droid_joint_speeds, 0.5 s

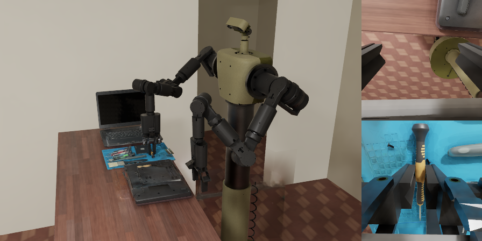R joints -34 107 65 -52 13 109 -50, 464 -76 22, -1 1 -100, 99 -14 -1, 11. L joints -126 -79 112 -110 -35 138 -39, 400 413 68, -5 -1 -100, 0 -100 1, 78. Camera 941 1679 852, -32 -88 -34, -94 34 0

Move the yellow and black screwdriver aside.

[-0.05, -0.15, -0.07, -0.45, 0.15, 0.33, -0.16, 0.91, 0.00, 0.00, 0.00, 0.00, 0.00, 0.00, 0.00, 0.00]
